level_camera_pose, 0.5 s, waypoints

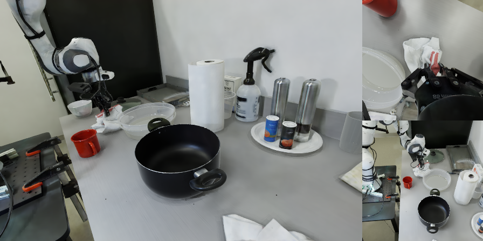R -410 325 820, 0 100 0, -81 0 58, 32. Camera 390, -4 44 90, 100 9 0
R398581455500600500419500558032

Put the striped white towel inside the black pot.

R397576455500600500419500558000
